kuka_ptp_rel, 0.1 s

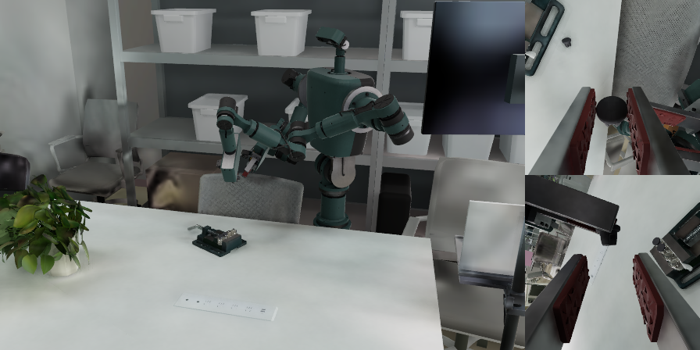R joints 122 -110 23 94 -13 -69 -85, 405 93 250, 68 59 -43, 6 -63 -77, 25. L joints -146 -129 74 -72 1 131 2, 454 116 248, -25 -50 -83, -37 -74 56, 18. Camera 939 1742 870, -32 -88 -34, -94 34 0

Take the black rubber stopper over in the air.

R: PTP_REL {A1 -0.16, A2 -0.33, A3 0.46, A4 -1.12, A5 -0.06, A6 1.07, A7 -0.32}
R: GRIP(25.7)
L: PTP_REL {A1 0.42, A2 0.40, A3 1.28, A4 -0.40, A5 -1.49, A6 0.05, A7 -0.88}
L: GRIP(10.8)
